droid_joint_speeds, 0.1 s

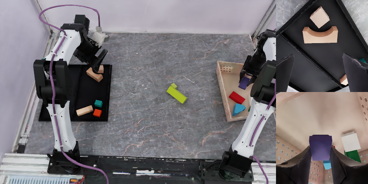R joints -19 133 115 -71 1 10, 399 -437 59, 1 -1 -100, -48 -88 1, 31. L joints -2 122 106 -60 9 33, 442 280 105, 24 -18 -95, -59 -81 0, 83. Camera -184 24 955, 50 3 -87, 4 -100 -1

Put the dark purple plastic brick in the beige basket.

[0.00, 0.02, -0.10, 0.10, 0.01, 0.00, 1.00, 0.00, 0.00, 0.00, 0.00, 0.00, 0.00, 0.00]
